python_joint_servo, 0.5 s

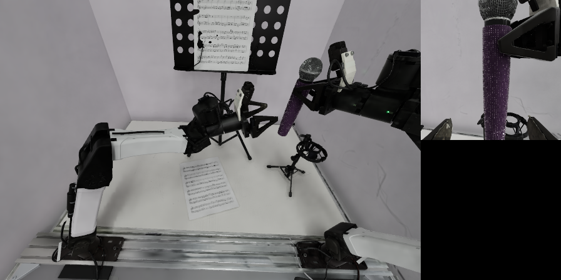R joints 25 57 84 -36 -11 -1, 263 -242 475, 80 58 -16, -59 81 0, 40. L joints -60 118 100 33 20 -5, 264 -166 398, 16 -96 23, -99 -17 -1, 75. Camera -178 1 665, 76 1 -65, 3 -100 1
right.servo_j([0.440, 0.987, 1.472, -0.634, -0.186, -0.026])
right.gripper.move(0.040)
left.servo_j([-1.046, 2.051, 1.752, 0.569, 0.350, -0.088])
left.gripper.move(0.075)

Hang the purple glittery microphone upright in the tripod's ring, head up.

right.servo_j([0.296, 0.898, 1.480, -0.772, -0.098, -0.003])
right.gripper.move(0.000)
left.servo_j([-0.991, 2.082, 1.852, 0.301, 0.564, -0.021])
left.gripper.move(0.074)
